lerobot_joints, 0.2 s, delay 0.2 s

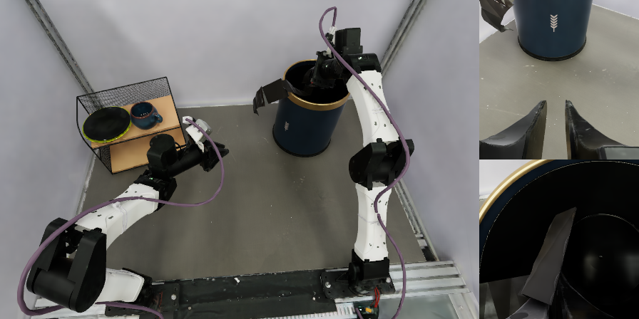R joints 2 132 148 -55 -11 18, 583 -241 260, 74 23 -64, -3 -93 -36, 3. L joints -23 82 45 32 36 2, 356 57 228, 52 -85 -8, -85 -53 3, 20. Camera -98 39 858, 55 -4 -84, -7 -100 0
{"right_j1.pos": 2.2, "right_j2.pos": 132.4, "right_j3.pos": 147.5, "right_j4.pos": -54.9, "right_j5.pos": -11.3, "right_j6.pos": 17.8, "right_grip.pos": 3, "left_j1.pos": -23.0, "left_j2.pos": 82.0, "left_j3.pos": 44.7, "left_j4.pos": 31.7, "left_j5.pos": 35.6, "left_j6.pos": 1.6, "left_grip.pos": 22}

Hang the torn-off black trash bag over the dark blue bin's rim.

{"right_j1.pos": 2.2, "right_j2.pos": 135.1, "right_j3.pos": 148.6, "right_j4.pos": -58.2, "right_j5.pos": -10.5, "right_j6.pos": 19.6, "right_grip.pos": 0, "left_j1.pos": -23.0, "left_j2.pos": 82.0, "left_j3.pos": 44.7, "left_j4.pos": 31.7, "left_j5.pos": 35.6, "left_j6.pos": 1.6, "left_grip.pos": 23}
